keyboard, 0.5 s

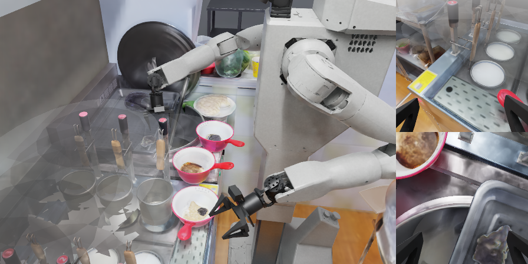R -172 804 1218, 10 92 -38, -98 2 -21, 89. L 64 790 651, -85 38 -36, -39 0 92, 89. Camera 982, 0 56 83, 100 0 0

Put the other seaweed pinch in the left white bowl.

R> a45 f6 w23 i2 e10 j1 L> x1
